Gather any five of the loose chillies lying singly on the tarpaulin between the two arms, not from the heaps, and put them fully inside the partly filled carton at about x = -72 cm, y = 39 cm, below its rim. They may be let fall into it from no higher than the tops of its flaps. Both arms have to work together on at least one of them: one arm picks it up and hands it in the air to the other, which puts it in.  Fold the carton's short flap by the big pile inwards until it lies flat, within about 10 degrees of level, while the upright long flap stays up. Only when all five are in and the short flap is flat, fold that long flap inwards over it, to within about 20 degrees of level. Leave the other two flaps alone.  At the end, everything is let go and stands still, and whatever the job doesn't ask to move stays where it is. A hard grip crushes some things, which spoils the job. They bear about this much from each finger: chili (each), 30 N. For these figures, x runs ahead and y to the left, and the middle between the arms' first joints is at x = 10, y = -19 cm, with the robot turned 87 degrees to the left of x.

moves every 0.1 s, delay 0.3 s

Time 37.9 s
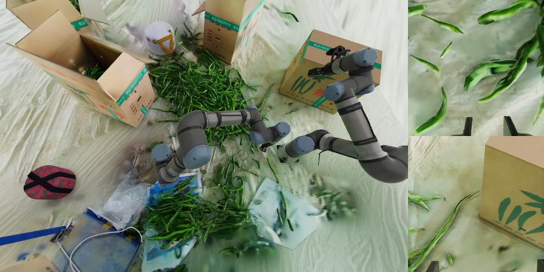C568 R677697433498587549600499505088 L608770331501600502547498588032

L496507474
L498503486
L499502493
L499501497
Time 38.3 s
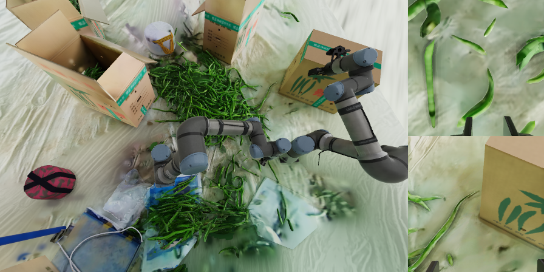C568 R677697433498587549600499505088 L606774315500600500551500586032

hold
hold
hold
hold
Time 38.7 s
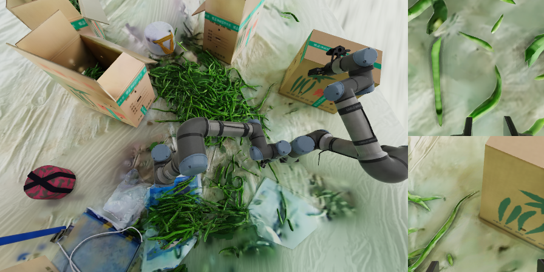C568 R677697433498587549600499505088 L606774314500600500552500586032

L491509492
L470528476500498500500
L448545461500497500500
L441547458500496499500
L452537467500497499500
L467523478
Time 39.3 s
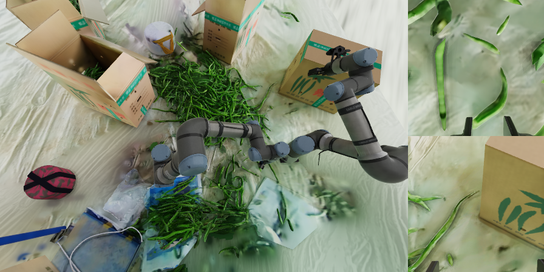C568 R677697433498587549600499505088 L602779310499600500551500586032

L482512488
L491505494
L496501498
hold
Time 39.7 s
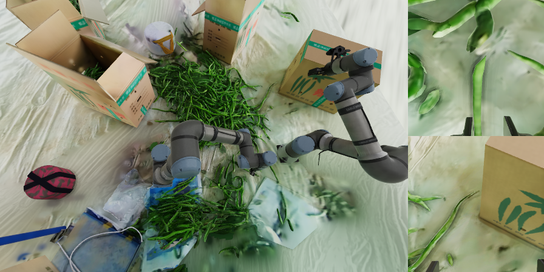C568 R677697433498587549600499505088 L591788303500600500549500587032

hold
hold
hold
hold
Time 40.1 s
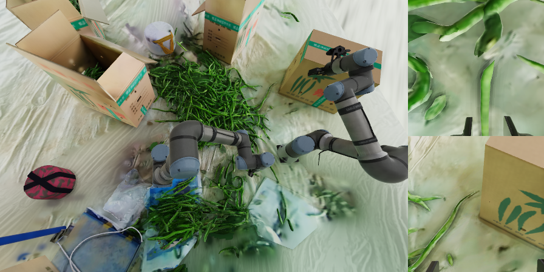C568 R677697433498587549600499505088 L590788302500600500549500587032

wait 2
L501506500
L502512499
L502518498500501500500
L501523498500502501500
L500526497
L500521498
L499520498
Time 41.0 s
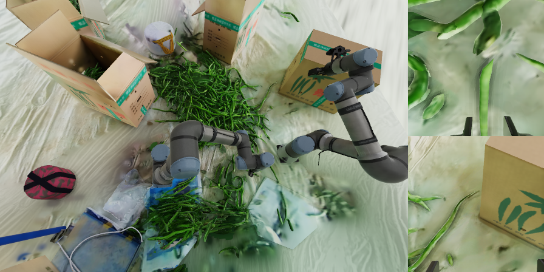C568 R677697433498587549600499505088 L590790302500600500549500587032

L499520499
L499519499
L499518499
L498515499
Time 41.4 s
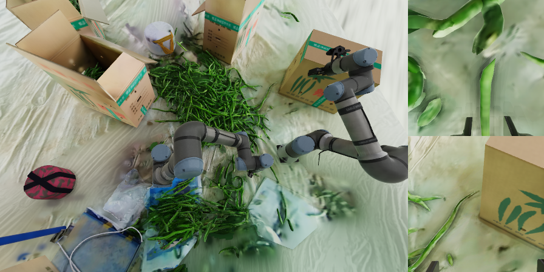C568 R677697433498587549600499505088 L591795302500600500550500587032

L498512499
L498510499
L498508499
L499506500500501500479
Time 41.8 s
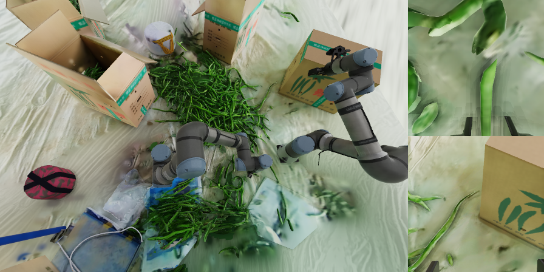C568 R677697433498587549600499505088 L591798302500600500550500587032

L499505500500501500479
L499504500500501500479
L499503500
L498503499500500500488
